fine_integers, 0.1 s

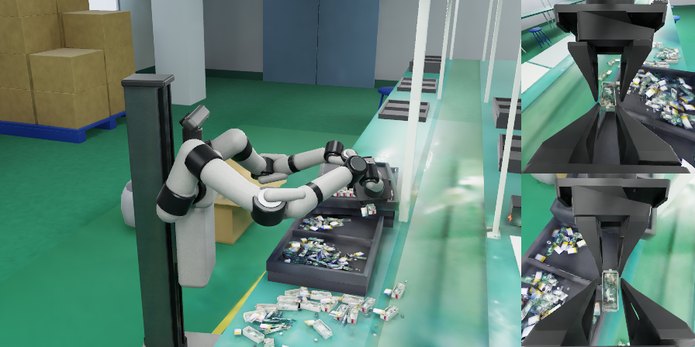R 569 78 187, -5 66 -75, 98 16 8, 36. L 567 105 183, 18 -87 -46, -98 -16 -8, 23. Base. Camera 431 -1569 875, -12 93 -34, 99 12 0
56889,7804,18652,-16284,-19757,-6977,3567,56696,10465,18269,16753,-15075,11056,2325,0,0,0

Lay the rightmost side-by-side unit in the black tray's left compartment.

56771,6770,19826,-16266,-19783,-6969,3068,56712,10594,18234,16822,-15010,11016,1281,0,8,-2
